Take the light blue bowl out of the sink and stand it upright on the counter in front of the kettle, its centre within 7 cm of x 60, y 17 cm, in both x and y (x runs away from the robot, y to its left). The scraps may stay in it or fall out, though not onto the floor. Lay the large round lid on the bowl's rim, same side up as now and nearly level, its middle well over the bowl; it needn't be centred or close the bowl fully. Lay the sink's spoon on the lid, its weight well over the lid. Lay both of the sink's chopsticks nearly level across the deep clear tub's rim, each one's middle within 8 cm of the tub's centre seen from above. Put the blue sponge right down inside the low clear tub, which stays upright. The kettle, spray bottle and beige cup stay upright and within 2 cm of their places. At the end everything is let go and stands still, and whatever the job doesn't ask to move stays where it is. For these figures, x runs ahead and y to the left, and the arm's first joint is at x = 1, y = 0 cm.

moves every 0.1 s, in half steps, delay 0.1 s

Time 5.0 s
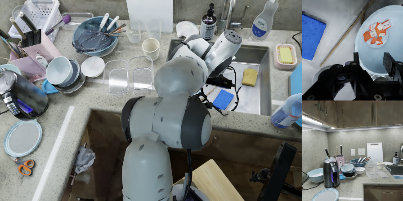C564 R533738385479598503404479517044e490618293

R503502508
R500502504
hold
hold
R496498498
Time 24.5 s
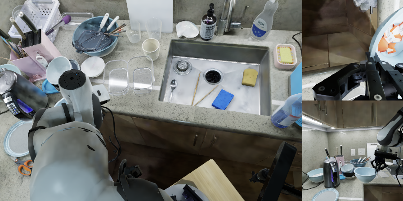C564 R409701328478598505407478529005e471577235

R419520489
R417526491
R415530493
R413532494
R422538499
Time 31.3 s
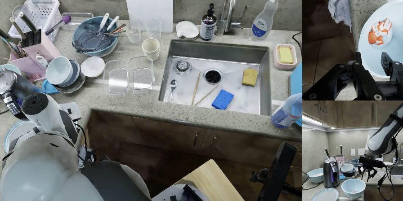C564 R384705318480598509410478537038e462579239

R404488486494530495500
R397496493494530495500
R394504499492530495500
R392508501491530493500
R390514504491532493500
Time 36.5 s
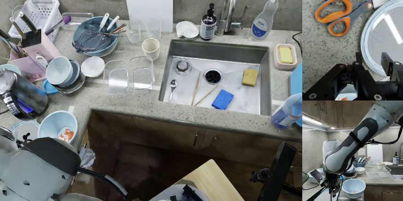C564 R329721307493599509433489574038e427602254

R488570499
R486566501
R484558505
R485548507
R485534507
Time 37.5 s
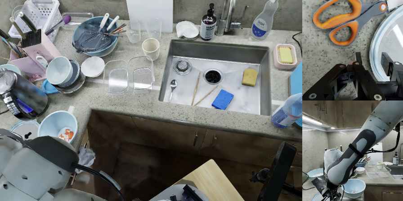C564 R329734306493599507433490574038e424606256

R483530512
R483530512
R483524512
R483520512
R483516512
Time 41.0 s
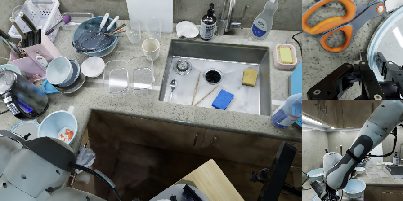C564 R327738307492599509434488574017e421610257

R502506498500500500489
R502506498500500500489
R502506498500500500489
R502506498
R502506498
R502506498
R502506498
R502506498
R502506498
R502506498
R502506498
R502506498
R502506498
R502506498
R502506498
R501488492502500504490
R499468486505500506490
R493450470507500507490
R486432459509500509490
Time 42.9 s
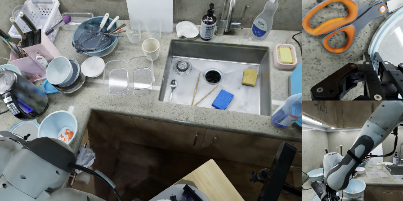C564 R327738306491599510434487574011e421609256

R480422450511500511490
R477420444513500511490
R479408446511500509490
R482394451511500509490
R487376469507500507490
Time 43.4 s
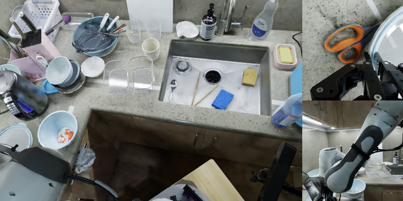C564 R323728295486598515434480573011e424601248

R495364486504500504490
R504372500
R504386504
R502424502
R500456500
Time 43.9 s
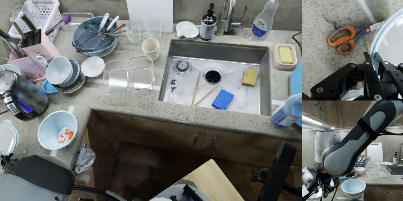C564 R322708292485597518435476572011e431593243

R496480498
R496490498
R494488499
R492486499
R490484499
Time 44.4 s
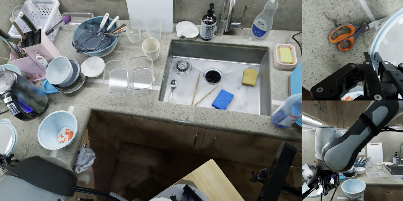C564 R323706292485597519435476572011e433592242

R490486499
R492488499
R494492499
R496496500
hold
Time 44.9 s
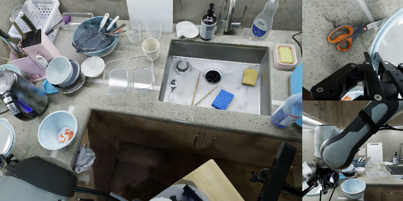C564 R322704292484597518435476572011e433592242

hold
hold
hold
hold
hold
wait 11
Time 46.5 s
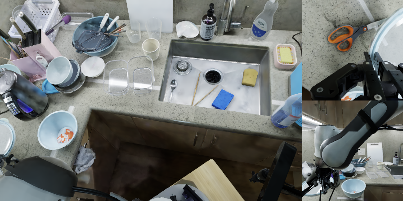C564 R322704292485597517435477572011e433592242

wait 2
R521500492
R545500482498500498490
R572500472496500496490
R593496464496500496490
R609488460496500496490
R617484460494500497490
R619484465494500499490
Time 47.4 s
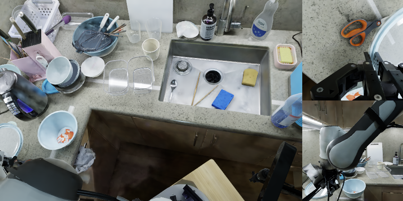C564 R331706288488598515434481573011e438588240

R622486471494500499490
R623490483494500497490
R622492493494500497490
R617494510
R614494522
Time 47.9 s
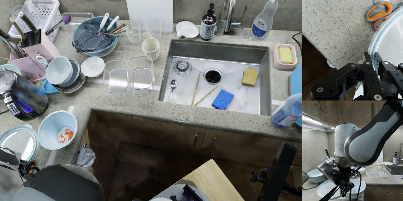C564 R349705285492599510434487574011e449582236

R606494537
R598496546
R587496555
R579498559
R574498564
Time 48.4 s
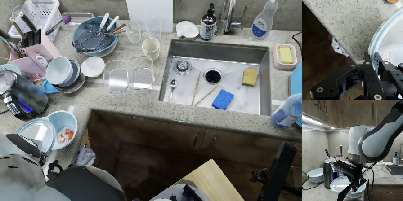C564 R365706295493599509434489574011e456580236

R570500564
R566506561
R559510553
R547512538
R530524519
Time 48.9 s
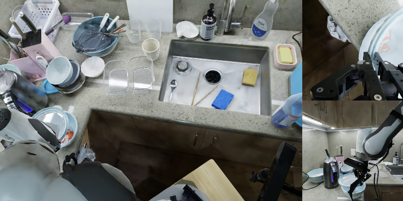C564 R376707308493599509434489574011e458580238

R517532507
R510534497
R508536497
R508532497
R506526497
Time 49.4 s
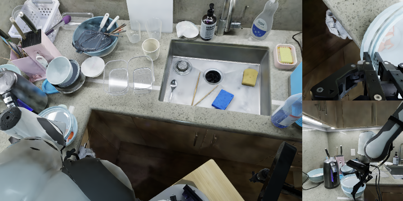C564 R379711310492599509434488574011e457580240

R506522495
R508520495
R508520495
R508520495
R508514495
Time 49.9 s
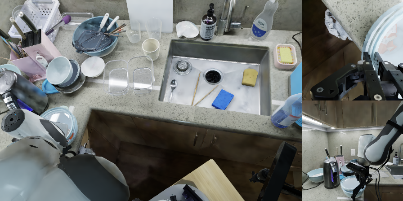C564 R378715310493599509434488574011e454581241

R508510495
R508506495
R508502495
R508502495
R507502493
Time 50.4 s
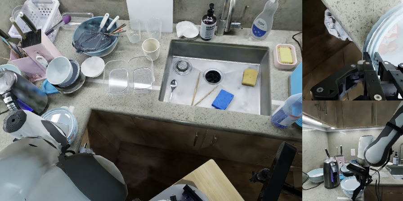C564 R379717310492599509434488574011e454582242

R505500494
R503498494
R502494496
R502492498
R502492498
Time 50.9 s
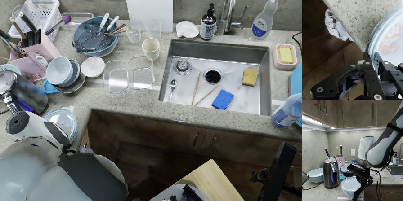C564 R379718310492599509434487574011e454582242

R502494498
R502496498
hold
hold
hold
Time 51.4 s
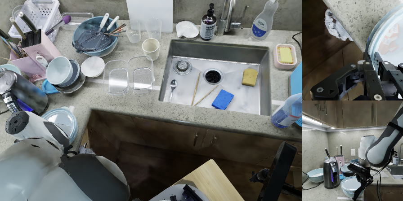C564 R379717310491599510434487574011e455581242

hold
R500500500500500498521
R500500500500500498521
R500500500500500498521
R500500500500500498512
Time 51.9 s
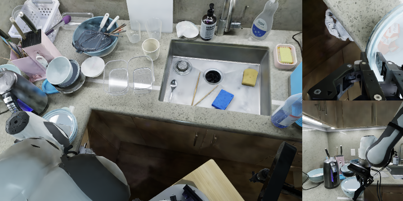C564 R379717310491599510434487574026e455581242

hold
hold
hold
hold
hold
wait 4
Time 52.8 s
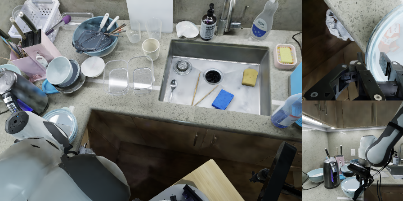C564 R379716310492599509434488574032e455581241

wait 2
R502476502
R504450504
R524434518500496502500
R545426530502494504500
R570440544502490504500
R587460553502488504500
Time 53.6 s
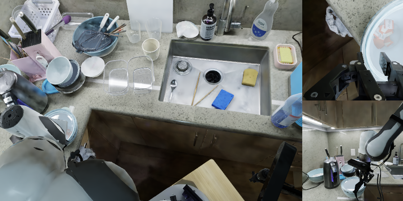C564 R381708312492599510432487573032e459580239

R595478552500484504500
R593490548501482506500
R588494543501482508500
R584494541499482510500
R580494541499484510490
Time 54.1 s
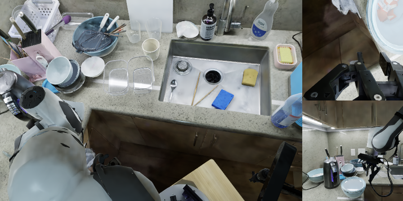C564 R397703324491599510425486565032e466578238

R580494543501484510490
R580494543501486510490
R580496543501486510500
R580496543501486510500
R578496543501488510500
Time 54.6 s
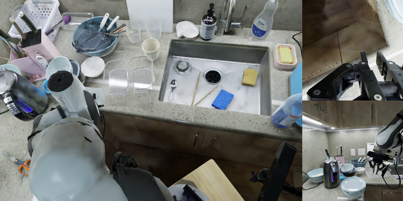C564 R412702334488599510419484557022e470578238

R578496545501488510500
R576496548501488510500
R577494552501490510500
R575494556501490508500
R575498560501490508500
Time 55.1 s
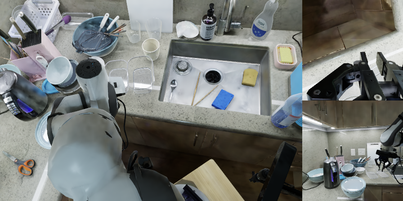C564 R428701342484598510415481550022e472578240

R574502564501490508500
R574508568501492506500
R576512570501492506500
R577512572500490504500
R577514574501488506500
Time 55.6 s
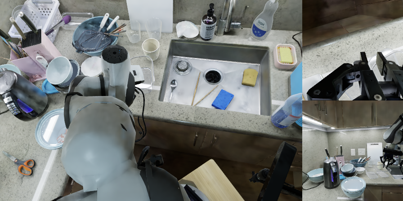C564 R442700351481598509413479544022e473578243

R579512573503488506500
R579512575503488506500
R581514575503488506500
R579516575503488506500
R579522575503488506500
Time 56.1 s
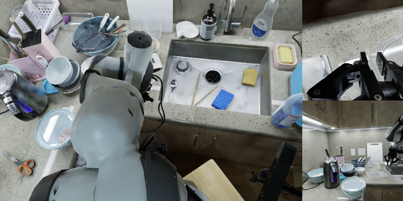C564 R457700361478597507410477536022e471581250

R579526575503488506500
R579534575505486506500
R579538575505486506500
R579546575505484506500
R577552576505484508500
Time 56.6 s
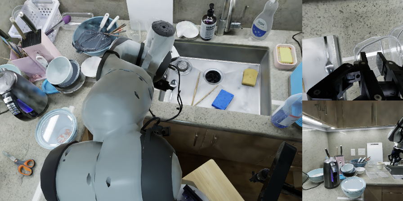C564 R472702371476597506407475528022e470586261

R573560574505484508500
R569566572505484508500
R562576569505490506500
R560582567505494506500
R554588564505498506500
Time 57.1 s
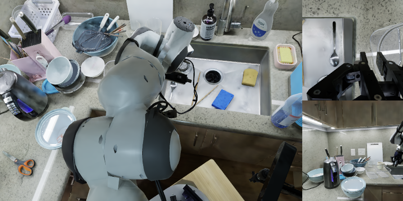C564 R485711380473596504406473519022e471594274

R551592560505500506500
R547596554505500506500
R545600550504500504500
R540602547504500504500
R536606545504500504500
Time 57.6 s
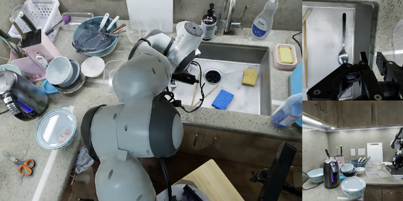C564 R493725386473596503405473518022e473605285

R534608543506502503500
R532610541508502503500
R525584536508502503500
R523578532508502503500
R521570530508502503500
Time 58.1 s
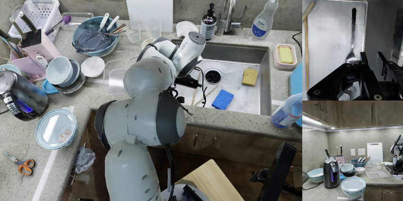C564 R497741389473596501405473518022e476616293

R519566528508502503500
R518558525508502503500
R518554523508502503500
R518548523510504503500
R516544523510504503500
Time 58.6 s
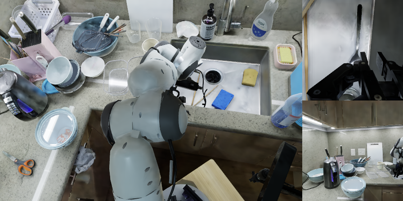C564 R498749390473596501405473518022e477622296

R516542521508504503500
R516542519508502503500
R516542519508502503500
R516542519508502503500
R516538517508504503500
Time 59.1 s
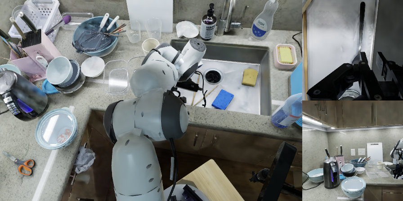C564 R498753391472596501405473518022e478625297

R516532517508504503500
R516526517508504503500
R514522517508502503500
R513520515508502503500
R511520513508502503500
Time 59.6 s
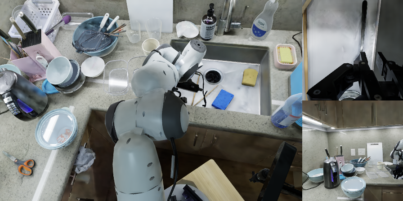C564 R499755392472596502406472518022e478627298

R513520511506502501500
R509516507
R505508506
R498502504
R496496502
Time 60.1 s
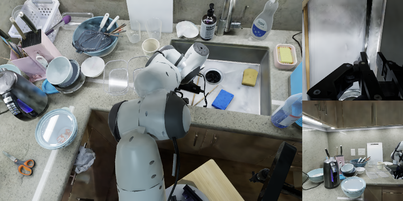C564 R501758393471596505406471518022e479629299

R496494500
R498496498
R500496496
R500498496
R500498496
R500498496
R500498496
R499498494
R500498496
R500498496
R499498494
R499498494
R499498494
R499498494
R500498496
R500498496
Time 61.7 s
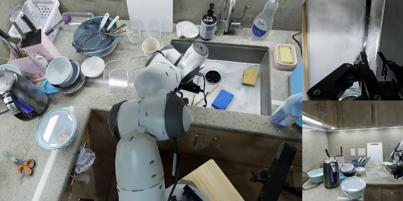C564 R500758394471596505406471518022e479629299

R500498498
hold
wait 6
R496520504500502500500
R491538509500504500500
R485558513500506500500
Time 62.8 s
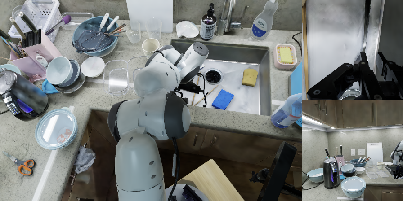C564 R500758393471596505406471518022e479629299

R483568518502508500500
R486564521502508500500
R488558523502506500500
R488548527502506502500
R490536529502504502500
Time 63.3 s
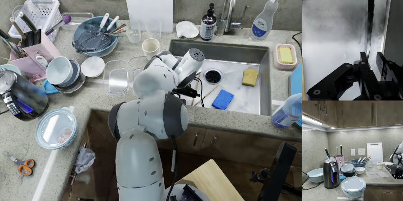C564 R498766392472596504406472520022e478633300

R492532529
R492530529
R492530527504504502500
R492530527504504502500
R492532525504504502500
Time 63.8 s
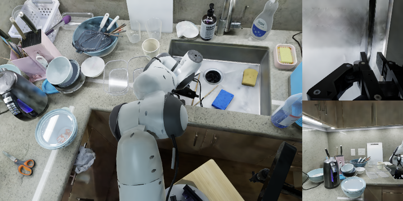C564 R497769392473596504406472520022e478636301

R492530525502504504500
R492530525502504504500
R494526527502504504500
R496522524502504504500
R496518524504504504500
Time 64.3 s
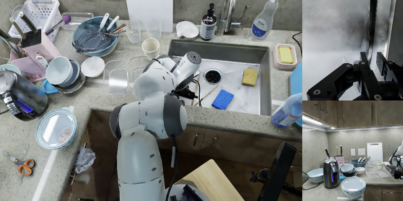C564 R496772393473596504406472520022e478638302

R496516522504504504500
R498514522504504504500
R498514522
R500514520
R501510516
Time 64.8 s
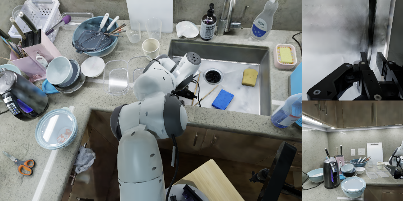C564 R495773394472596505406472520022e478639302

R503506510
R503502506
hold
R498496500
R496496498
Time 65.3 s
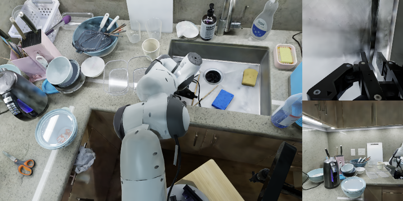C564 R496775396471596507407470521022e479642303

R496496496
R497496494
R497496494
R499496494
R499496494
R499496494
R499496494
R499496494
R499496494
R499498494
R499498494
R499498494
R500498496
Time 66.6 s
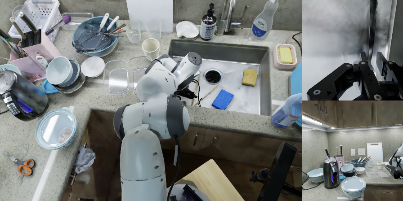C564 R496774396471595507407470521022e479641303

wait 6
R502506500
R502510500
R500514500
R500516500
R500520502
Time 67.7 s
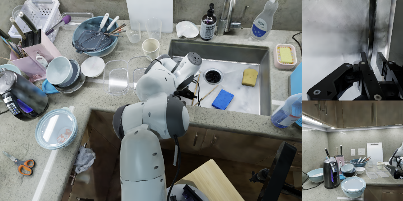C564 R495774395471595507407470521022e479641303

R500524502
R500526504
R501528506
R501524508500500498478
R501520510502500500478
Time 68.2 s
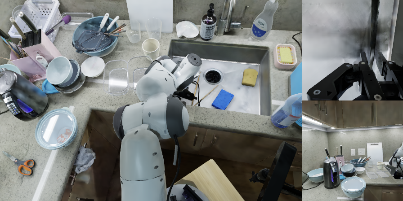C564 R495775394471596506407470522022e479641303

R501520510502500500479
R501520512502500500492
R501520512502500500493
R501520512502500500493
R501520512
R501520510
R501520510
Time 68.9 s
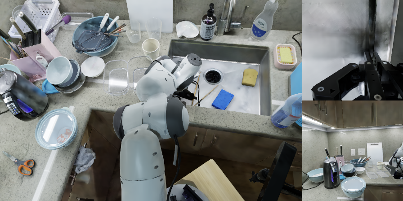C564 R495776395471596506407470522008e479642303

R503520508
R500500500
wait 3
R508474503
R517450507
R516404505
R514360503498500500493
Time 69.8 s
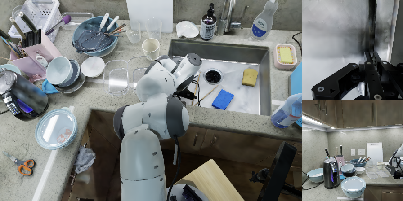C564 R496775396472596507407471521008e479641302

R501324490
R494354478
R485352461492500499493
R479354448492498497493
R479344442490498495493
